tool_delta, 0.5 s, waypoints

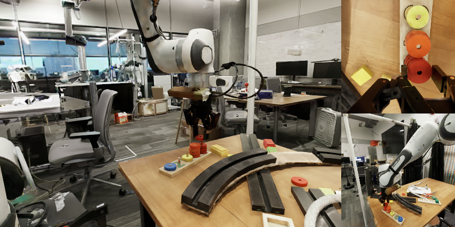R 99 227 690, 0 100 0, -72 0 69, 36. Camera 305, -1 21 98, 100 2 0

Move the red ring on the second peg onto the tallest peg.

R492501506500499500464
